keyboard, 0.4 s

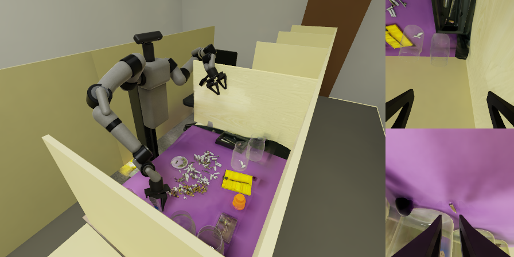R -141 736 466, 10 88 -46, 93 8 36, 20. L 165 426 1013, 49 82 -29, 54 -3 84, 89. Camera 769, 0 56 83, 100 0 0

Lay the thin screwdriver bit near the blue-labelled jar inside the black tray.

R> d1 f15 s7
